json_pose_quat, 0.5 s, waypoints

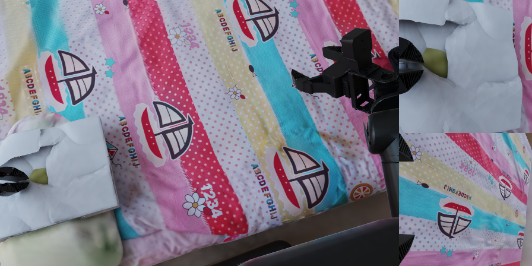R 479 -332 162, 77 23 -59, 29 -96 -1, 94. L 436 401 106, -2 -41 -91, -100 6 0, 9. Camera 160 54 929, 29 -10 -95, -34 -94 0
{"right": {"position": [0.479, -0.332, 0.162], "rotation": [0.068, -0.882, -0.127, -0.448], "gripper": 0.094}, "left": {"position": [0.436, 0.401, 0.106], "rotation": [0.153, 0.670, -0.712, 0.145], "gripper": 0.009}}

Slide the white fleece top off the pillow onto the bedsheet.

{"left": {"position": [0.435, 0.391, 0.118], "rotation": [0.153, 0.671, -0.711, 0.144], "gripper": 0.000}}
